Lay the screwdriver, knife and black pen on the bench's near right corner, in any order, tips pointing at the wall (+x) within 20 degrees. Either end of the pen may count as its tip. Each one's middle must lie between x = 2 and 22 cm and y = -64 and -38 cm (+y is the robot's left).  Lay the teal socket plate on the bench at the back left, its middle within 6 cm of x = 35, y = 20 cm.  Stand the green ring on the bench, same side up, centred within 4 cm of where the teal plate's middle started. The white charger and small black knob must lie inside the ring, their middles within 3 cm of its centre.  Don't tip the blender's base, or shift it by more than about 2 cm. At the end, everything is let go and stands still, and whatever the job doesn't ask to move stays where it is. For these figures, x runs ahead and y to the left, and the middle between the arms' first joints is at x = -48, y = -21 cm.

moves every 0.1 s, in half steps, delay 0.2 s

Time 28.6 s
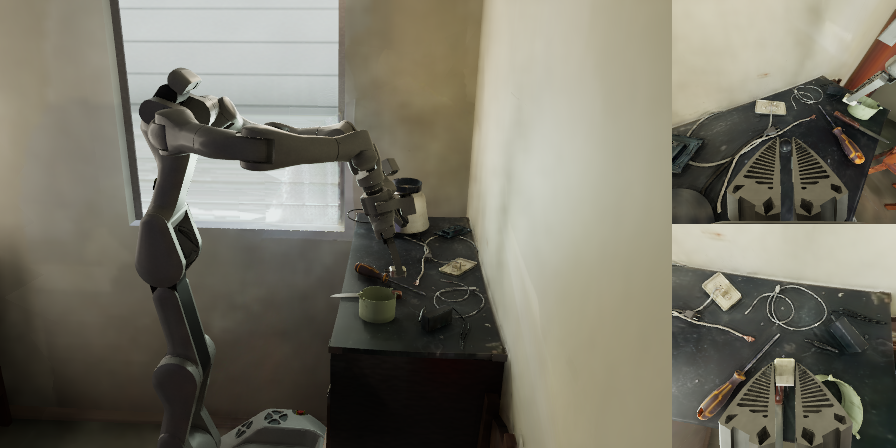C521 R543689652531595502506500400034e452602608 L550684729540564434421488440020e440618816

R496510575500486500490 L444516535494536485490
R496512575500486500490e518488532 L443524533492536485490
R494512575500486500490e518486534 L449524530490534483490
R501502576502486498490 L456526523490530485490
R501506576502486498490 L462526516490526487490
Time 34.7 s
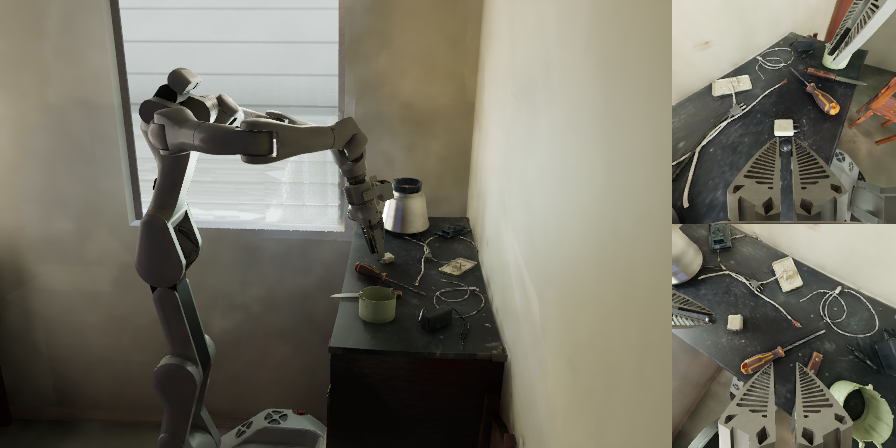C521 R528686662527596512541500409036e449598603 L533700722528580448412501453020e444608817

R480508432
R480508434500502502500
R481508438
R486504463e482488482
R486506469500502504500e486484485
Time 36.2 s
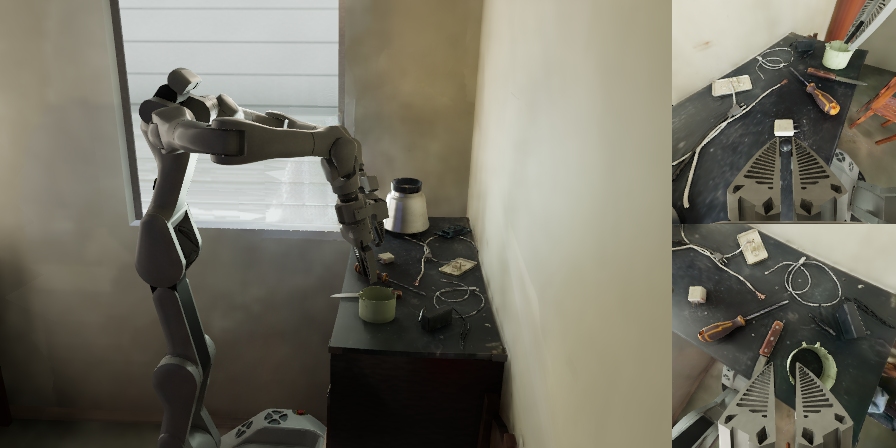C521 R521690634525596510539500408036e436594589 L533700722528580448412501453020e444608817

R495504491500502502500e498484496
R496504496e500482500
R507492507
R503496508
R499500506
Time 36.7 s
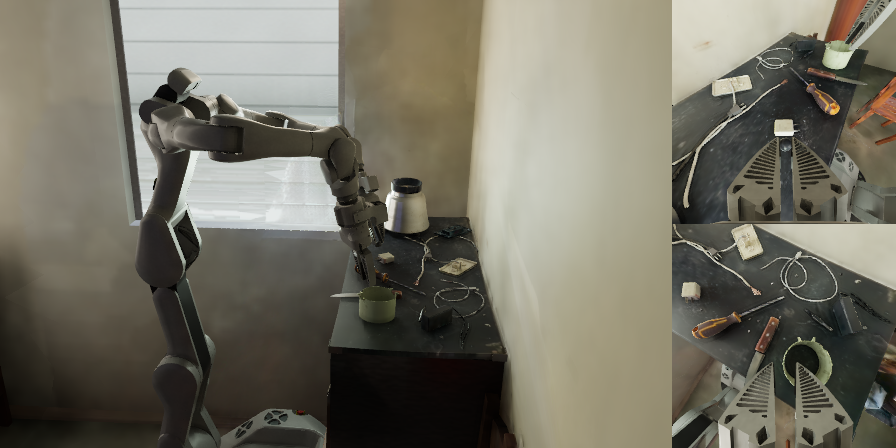C521 R521690631524597509538499407036e435593589 L533700722528580448412501453020e444608817

R499502506
R499502506
R498500504
R500500504
hold
hold
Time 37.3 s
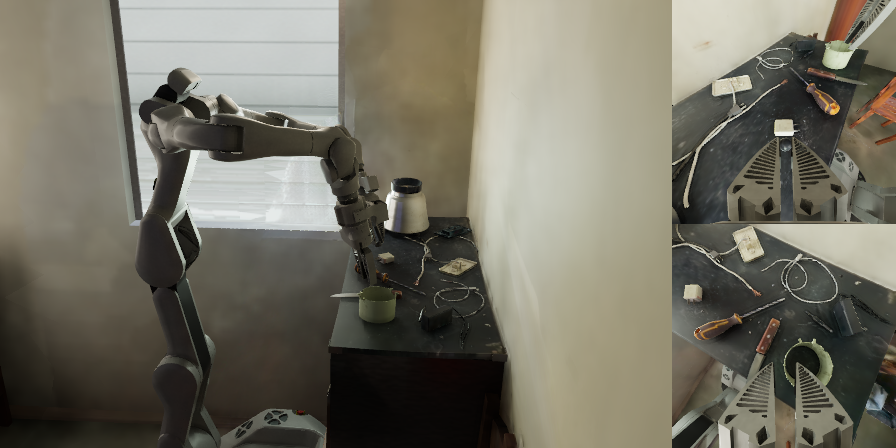C521 R521690632524597510538500408036e435593589 L533700722528580448412501453020e444608817

hold
hold
R498508498 L502504498
R498516498 L504510496
R498528498 L503518494500498500490
R500536498 L503522490
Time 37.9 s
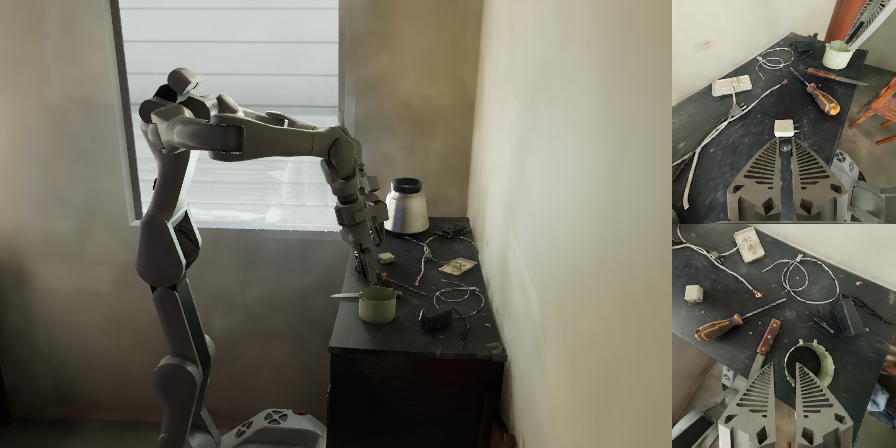C521 R521692632524596510538500407036e435594589 L533701722529580448412501453020e445609816

R502536500 L501524490
R504534502 L503522492
R506528501 L503520494
R504524500 L503516494
R502516500 L502510496
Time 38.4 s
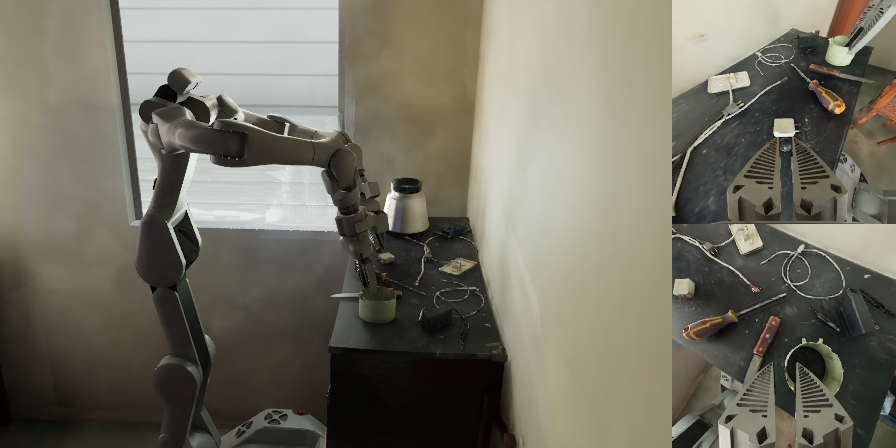C521 R522699633524596510538500407036e436596589 L534705720529580448412500452020e446611815

R502510498 L502506498
R502506498498498500473e502490500 L502504498
R500506496498498500473e500490500
R508496499500500498481 L502502500502500498514
R506498499500500498494 L500502500502500498514
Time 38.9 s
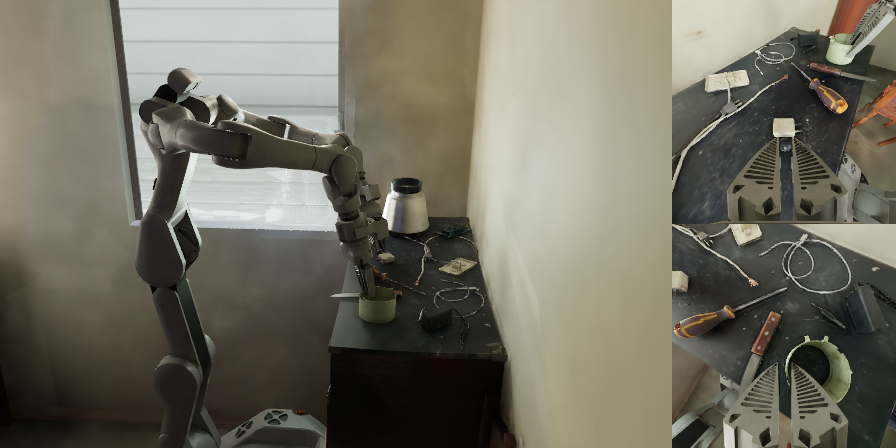C521 R521702633523597510538500408005e437596590 L534706720529580448412500452020e446612814

R504490498 L498502500500500500511
R502484498
R500478498
R498476498
R502478496
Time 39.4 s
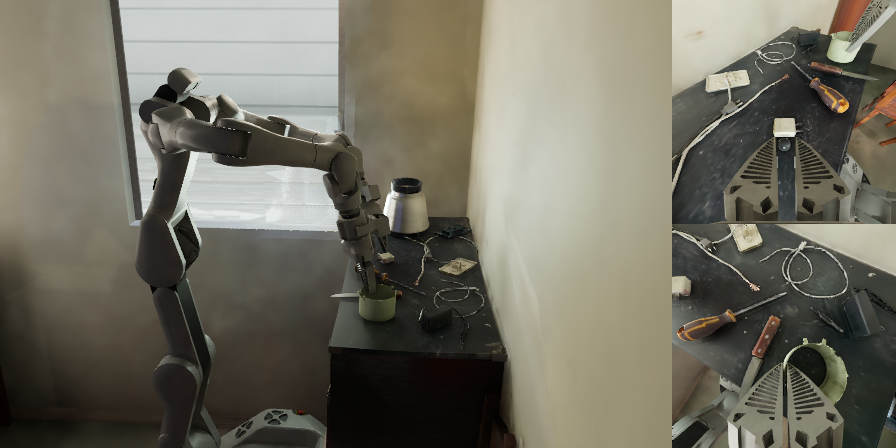C521 R522699633524597510538501408003e437595590 L534707720529580448412501452032e446612814

R502480496
R502482498
R502482500
R502482500
R502482498
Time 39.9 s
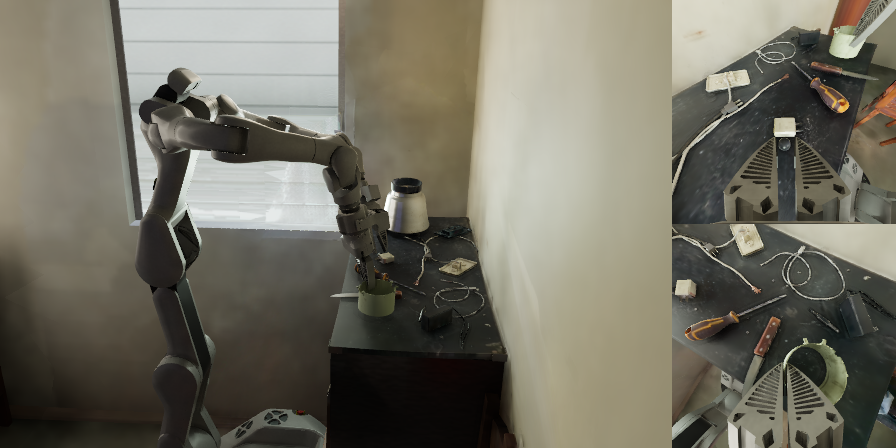C521 R522696633524597510538500408003e436593590 L534707720529580448412501452032e446612814

R502486498e500482500
R502492500e500484500
R506492503
R502496504
hold
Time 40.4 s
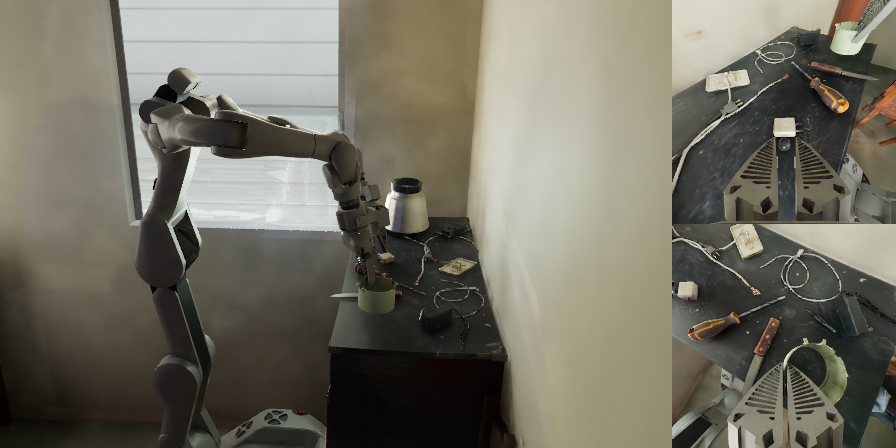C521 R522693633524597510538500408003e437591590 L534707720529580448412501452032e446612814

hold
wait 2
R501496512498494500496 L497488506
R503494526498488500496 L493478513
R503490542498478502496 L495466523498504500500
R502486552496472502496 L494460533498506500500
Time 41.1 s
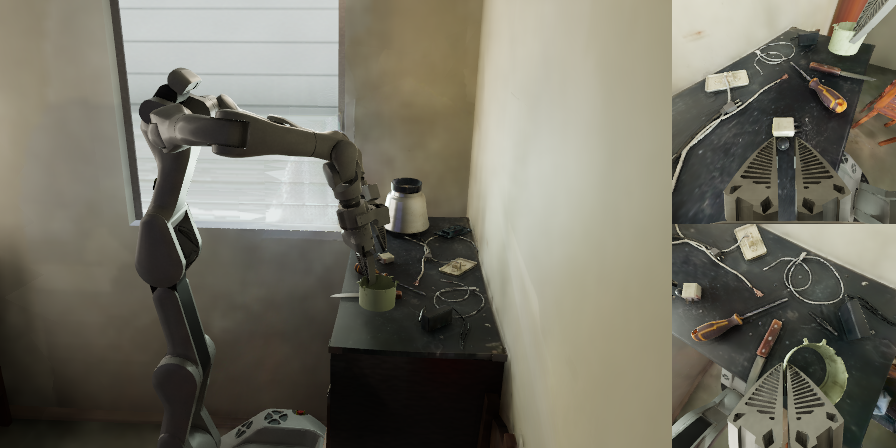C521 R522693636523597511544500410003e439590592 L532705721528580447412500453032e445610816

R505482562496470502496 L501454542494514497500
R505482566496468502496 L501456548489522495500
R506484568496466502496 L506466554487526493500
R504484568496466502496 L508472551485528492500
R504484570498468502496 L509478543485524494500
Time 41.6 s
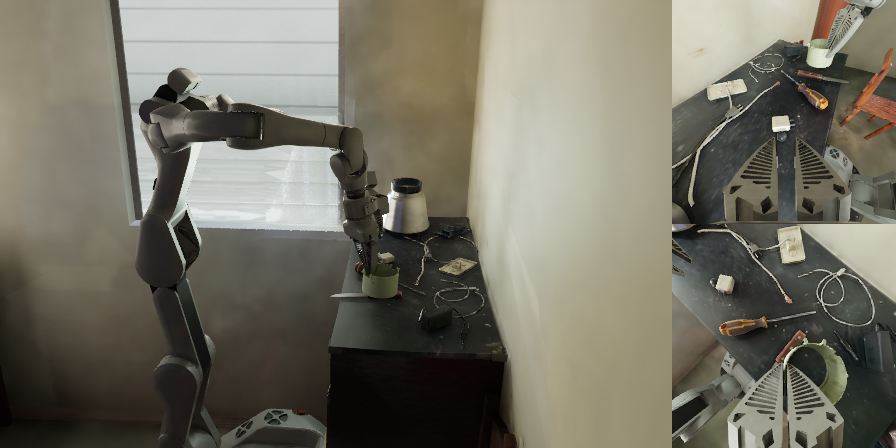C521 R523690652517597514567499426003e447587600 L530695731519574436405498470032e442606818

R504486570498468502496 L508482537485520494500
R506488570498466502496e527476545 L507484525489516493500
R506492568500466500496e525478545 L506490519493512495500
R510490571500466500496 L505494507496506498500
R508492570500468500496 L504498504
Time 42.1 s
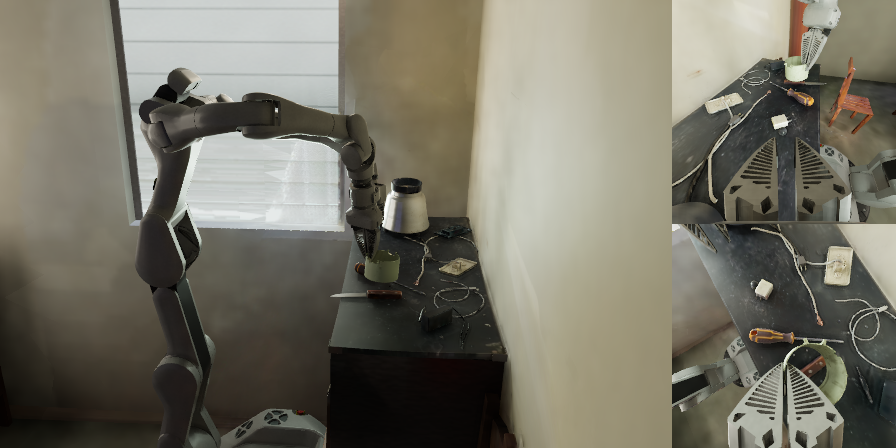C521 R523688667511598517584500446003e453583610 L530691739512567426401500484032e444607817

R506494572500468500496
R506496570502466500496
R506498570502466500496
R504502568502468500496
R502508570502466500496e517526546
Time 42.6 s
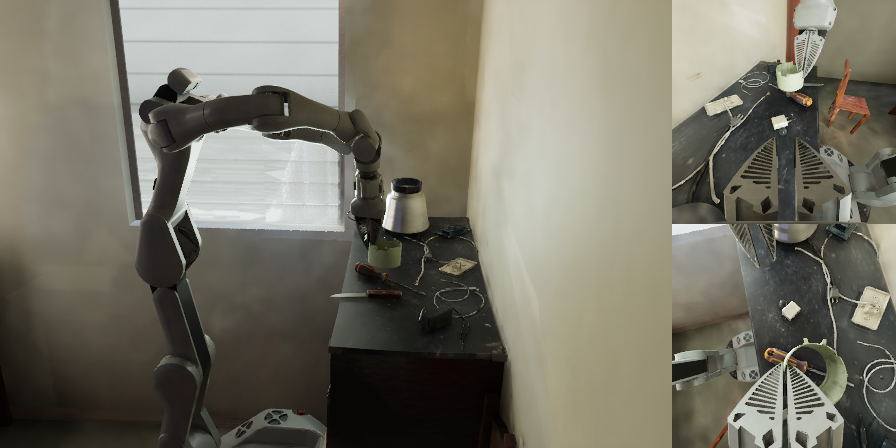C521 R525686684505598521596501472003e458582621 L531691739511566426401500485032e445608816

R502510568502466500496e515532547
R498512575504468502496 Le504488502
R502512570504470500496 Le504486502
R501508548504480500496 L510488501
R498508538502484500496 L502496500
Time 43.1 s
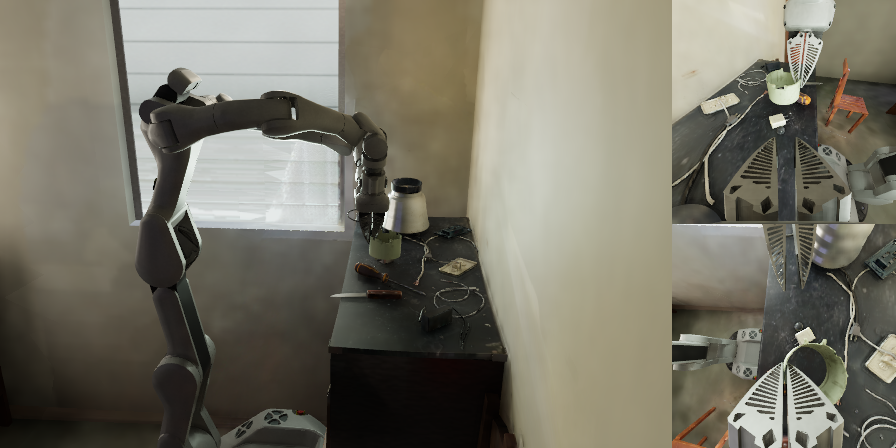C521 R526688701499597523600500500003e462587632 L530691739511567426401500485032e445607816

R502508536502484500496
R500510536502484500496
R499510528502486500496
R498506518502492500496
R500506514502494500496
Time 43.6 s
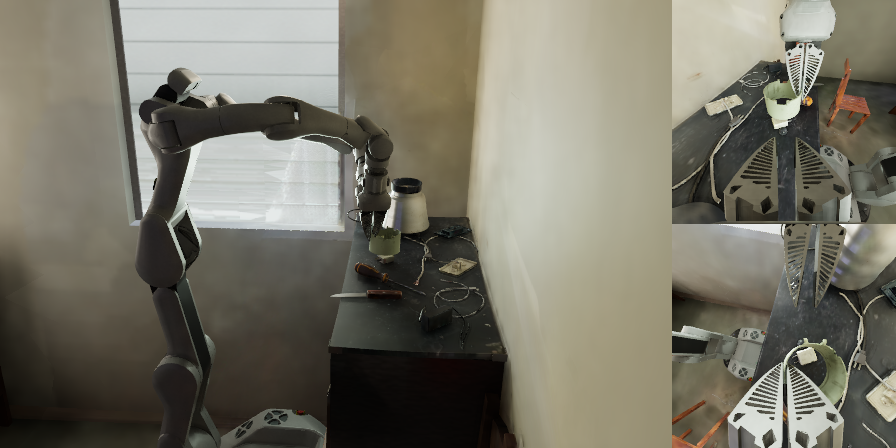C521 R526690709496597525599500513003e463591639 L531691739511566426401500485032e445606816

R501506512500494500496
R500506514500492500496
R500506514502494500496 Le504488500
R499506512502494500496 Le504486500
R499506512500494500496 L508490501
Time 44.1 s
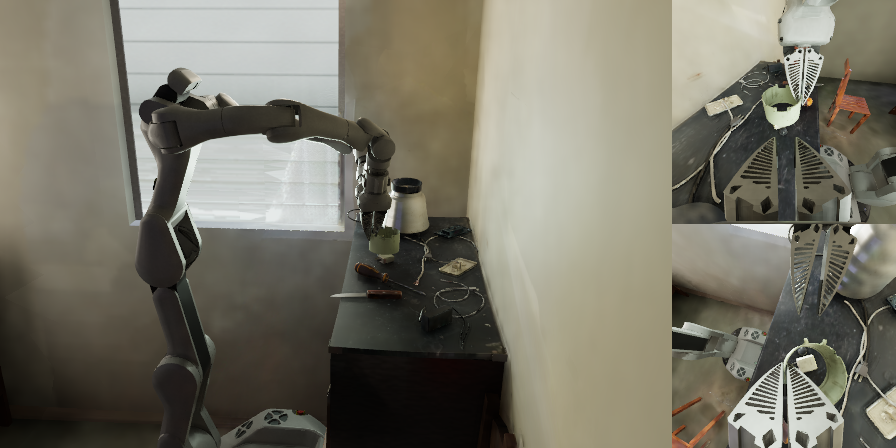C521 R526691712495596526598500518003e463593642 L530692739510566426401499485032e446606816

R499504510
R499502506 L496506500
L496506500
hold
hold
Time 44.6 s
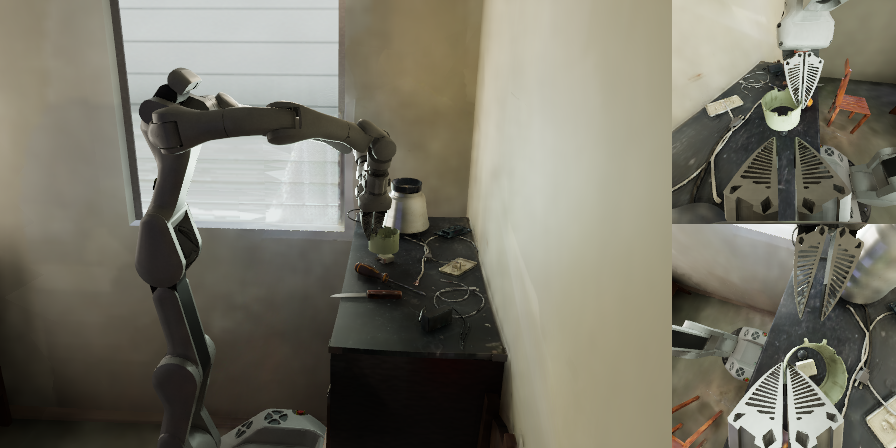C521 R526691713495596526598500521003e463594644 L530691739511567426401500485032e446605816

hold
hold
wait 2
R498506504
R498512504
R498518504
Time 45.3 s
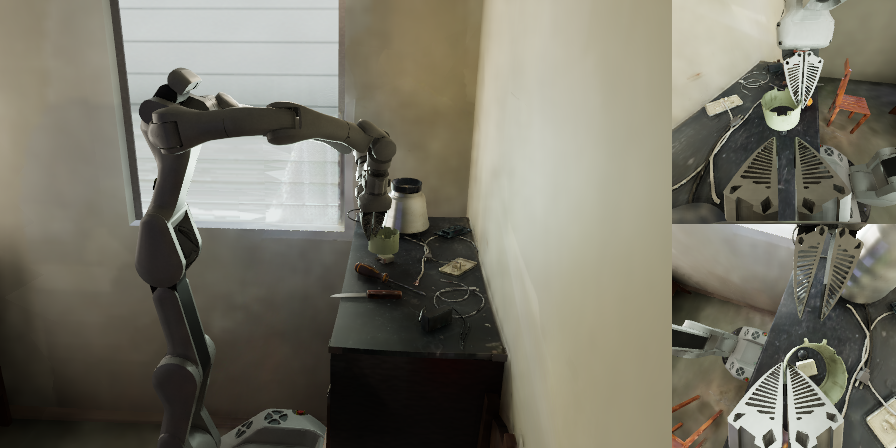C521 R526692713494596526598500521003e463595644 L531691739511566426401500485032e446605816

R500522504
R502516502
R502514502
R502516502
R500516504
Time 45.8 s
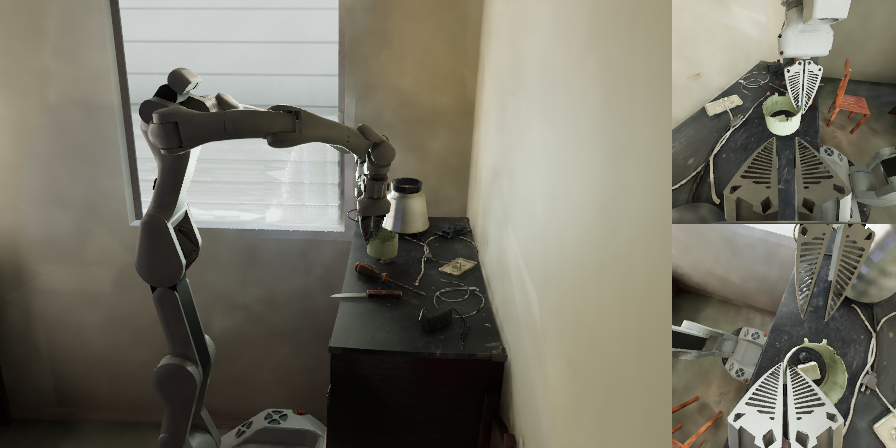C521 R525695715494596526598500521003e463597645 L531691739511566426401500485032e446605816

R502512502
R502510502
R502512502
R502510502
R502510500
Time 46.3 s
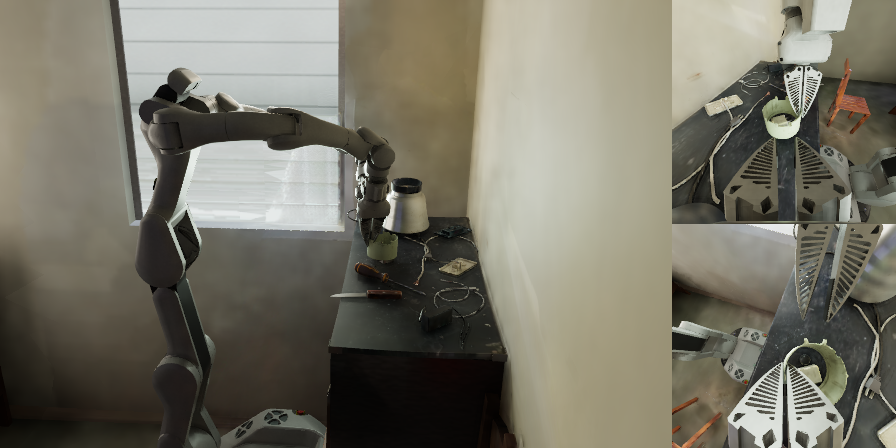C521 R525698716494596526598500521003e463599646 L531691739511566426401500485032e446605816

R502510498
R502508498500498498520e500492502
R502506496500498498520e500490500
R504496500500500498516
hold
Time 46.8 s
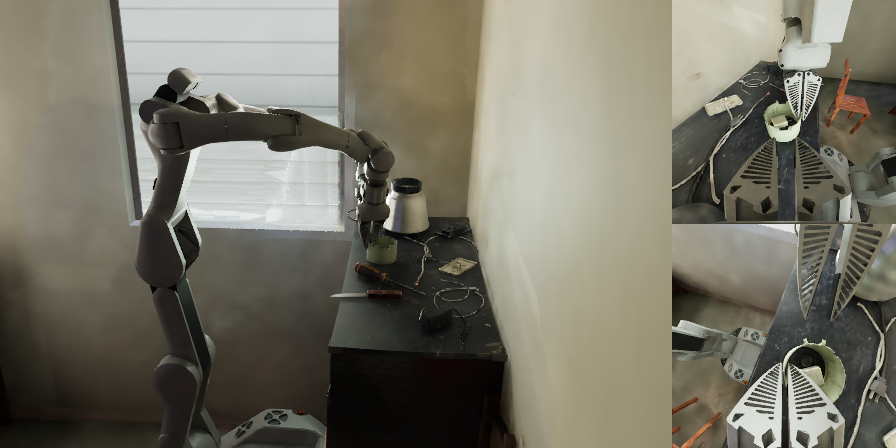C521 R525700716494596526598500522020e463599647 L531691739511566426401500485032e446605816

hold
R502502498
R502502496
hold
hold
hold
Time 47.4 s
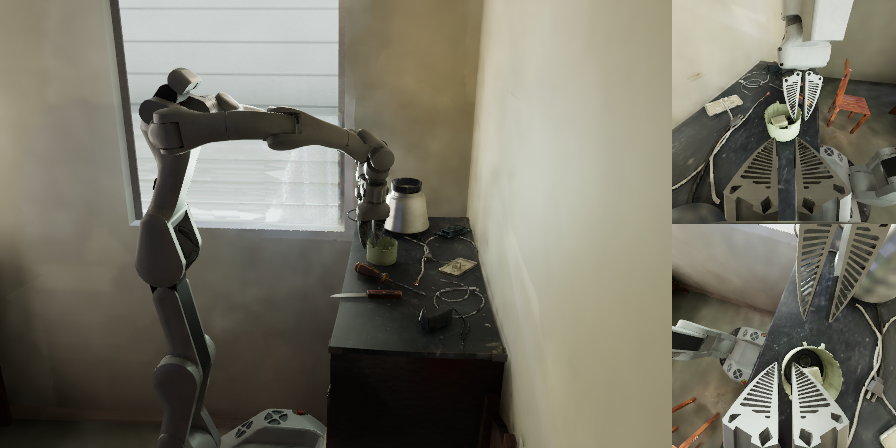C521 R525699716495596526598499522022e463597646 L531691739511566426401500485032e446605816

hold
R500486500
R500472500
R502456496500498500500
R499446494500496500500
R499458474495482494500
R498476450491468491500
R499492434487464489508
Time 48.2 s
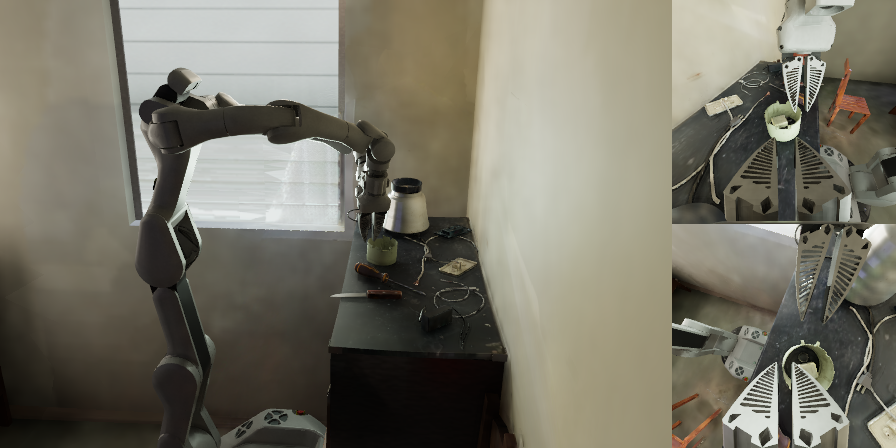C521 R525691714495597524596498526022e463592644 L531691739511566426401500485032e446605816

R497498436489464489508
R497506438489462491522
R499510440489464493519
R498506464494478497510
R495508470494480497515
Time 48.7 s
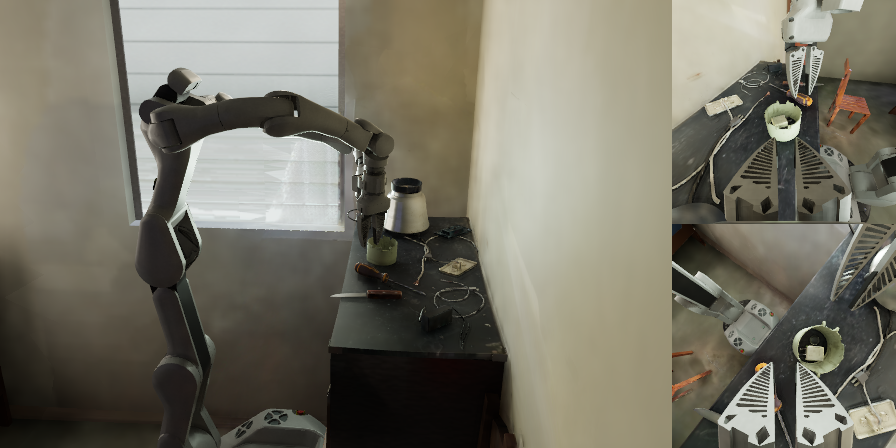C521 R525692696498599511582495557046e462586636 L531691739511566426401500485032e446605816

R496514466492478497514
R498514468492478497508
R500510478494484499500
R498510484496488498500
R498510484496488498500e500488502
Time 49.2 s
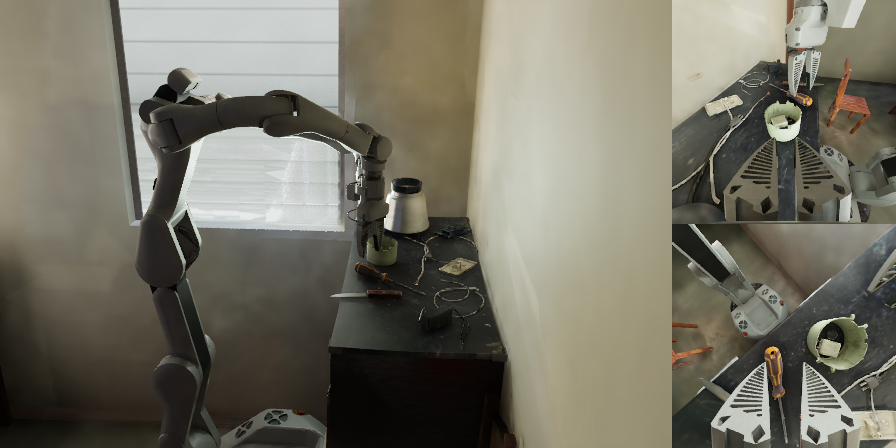C521 R524695690499600505573497568060e462585634 L531691739511566426401500485032e446605816

R496510486498490498500e500488504
R502502496498490498500
R499504492498490500500
R499506490498492500500
R497510488496492500500
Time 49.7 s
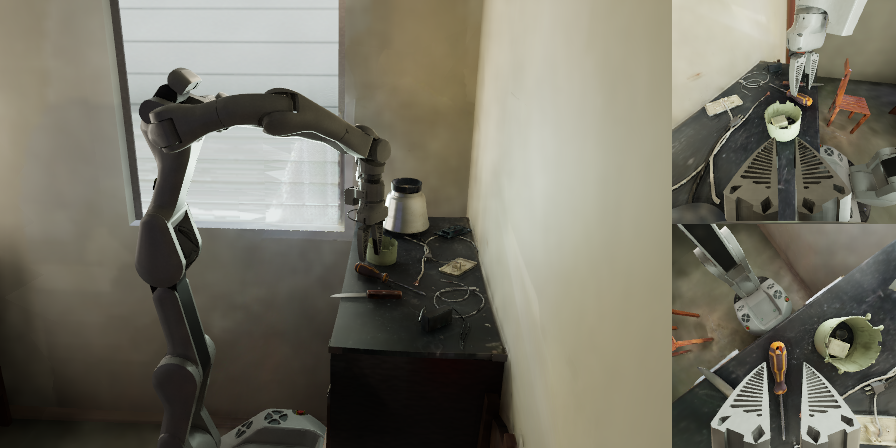C521 R525697687500600503567498574060e462584634 L531691739511566426401500485032e446605816

R497508490498494500500
R497504494
R498502496e500492504
Re501492506
R501498506
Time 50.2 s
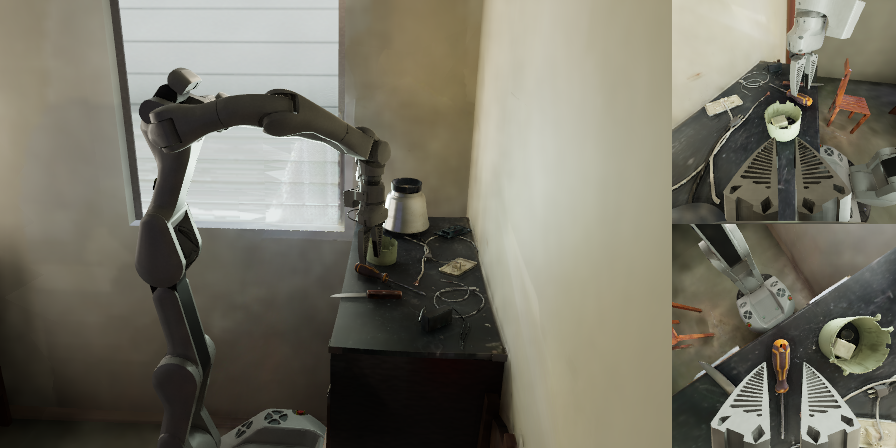C521 R524698684500600501565499576060e462584634 L531691739511566426401500485032e446605816

R500498504
hold
hold
hold
hold
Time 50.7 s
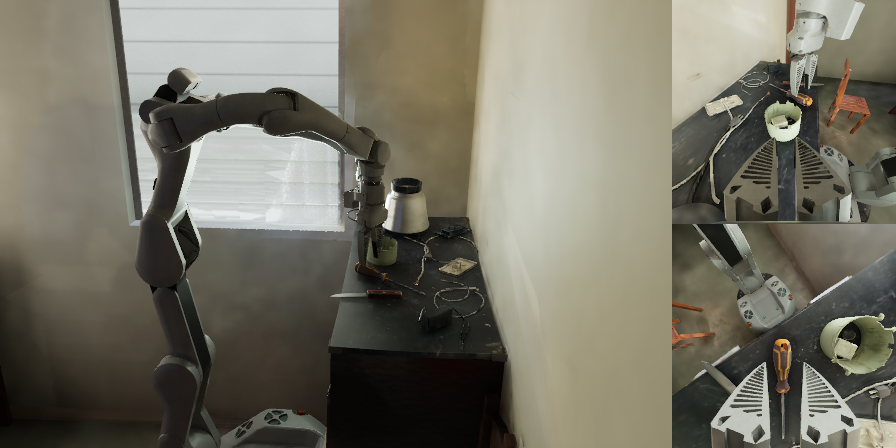C521 R524698685500600501565499576060e462584634 L531691739511566426401500485032e446605816

hold
R500508498
R501516494
R501528490498498500500
R498538486
R497540492
R498538496
R498532498
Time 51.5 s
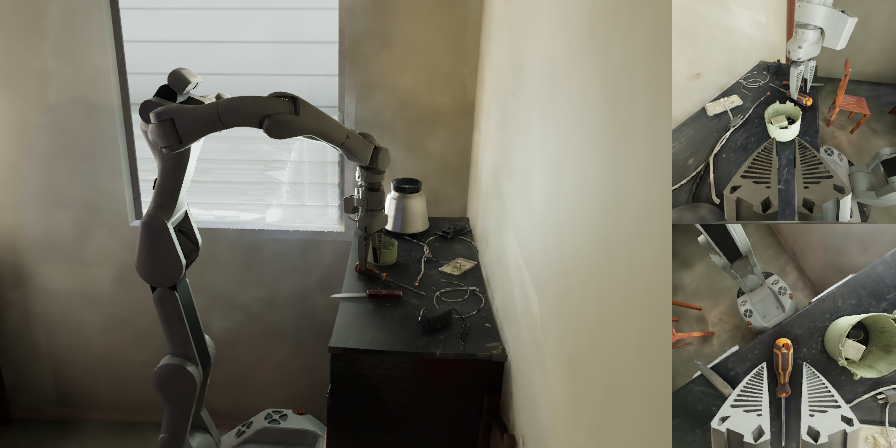C521 R524704683500600501564499577060e462587635 L531691739511566426401500485032e446605816

R498528496
R500518496
R500512496
R500508496500500500462
R500506496500500500462
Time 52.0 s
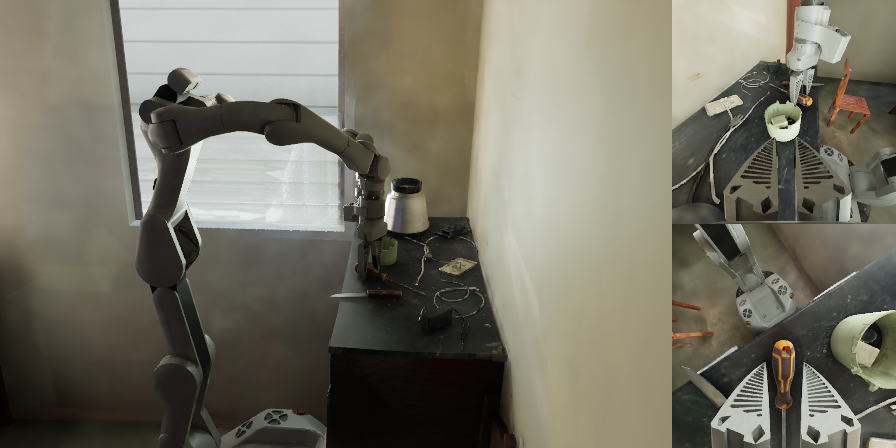C521 R524709684500600501564499577060e462590635 L531691739511566426401500485032e446605816

R500504496500500500481
R500504496500500500485
R500504496498500500485
R499504494498500500485
R500496496
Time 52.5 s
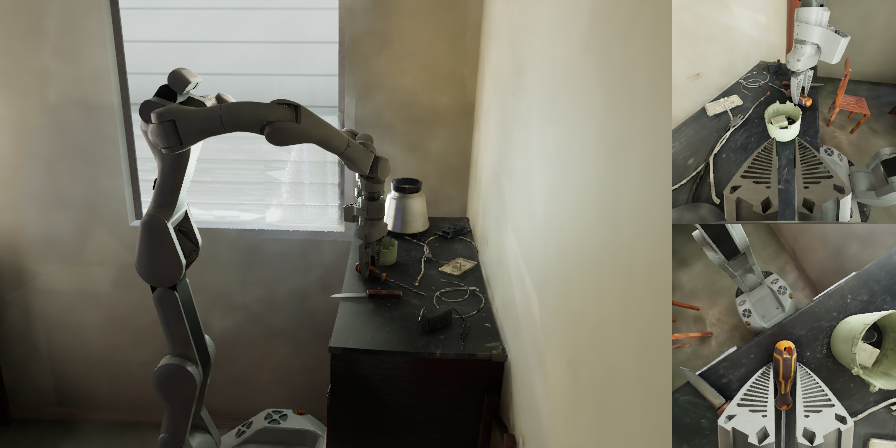C521 R524709684500600501564499577038e462590635 L531691739511566426401500485032e446605816

R498486496
R498464496
R502446496
R504460498
R502482504
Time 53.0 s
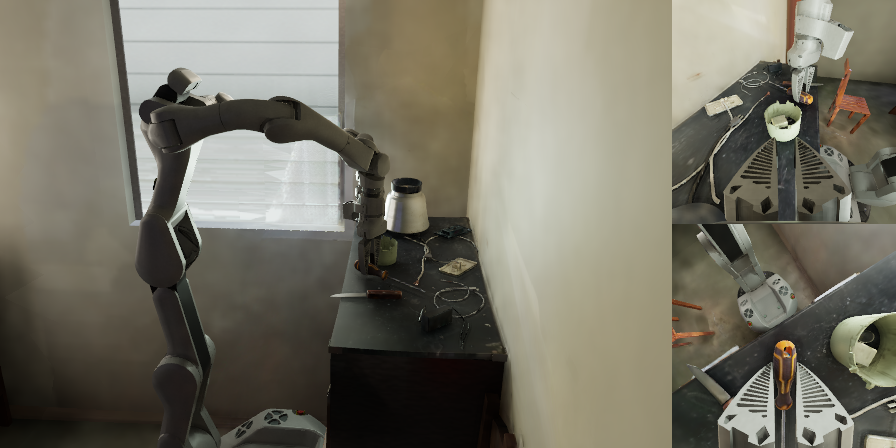C521 R524703683500600500564500577038e462588635 L531691739511566426401500485032e446605816

R500494504
R500496504
R500496504
R500496504
hold
hold
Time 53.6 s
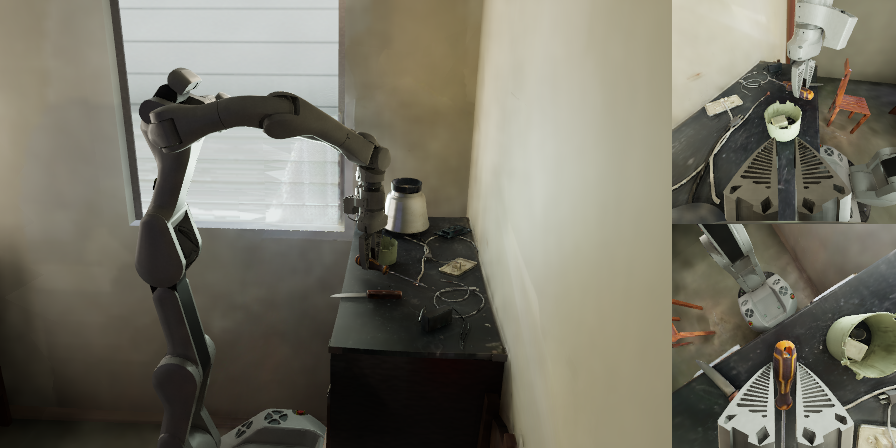C521 R524702683500600501564500577038e462585634 L531691739511566426401500485032e446605816

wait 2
R498496486500498500490
R495492474500494500490
R493488457500490500490
R491488441500490500490
R488486433500490500490
R486486431500488500490
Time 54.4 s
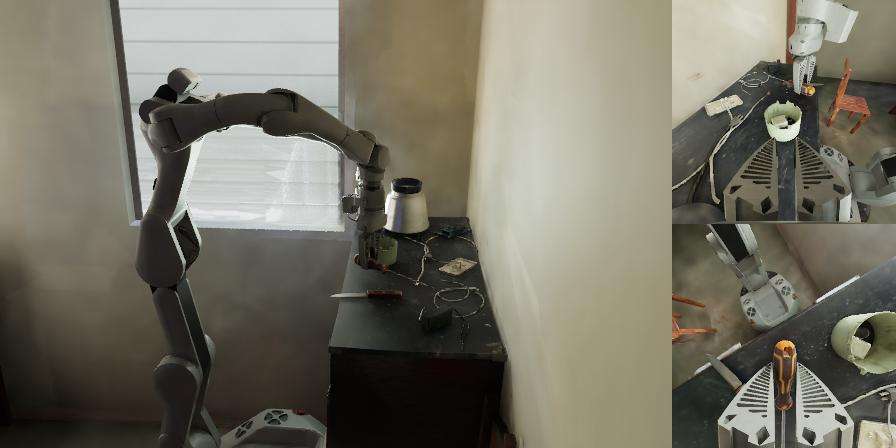C521 R523699676500600501560499580038e460582629 L531691739511566426401500485032e446605816

R488486429500488500490
R488488429500488500490
R486490429500488500490
R484492429500486500490e476496448
R484492429500486500490e476502448
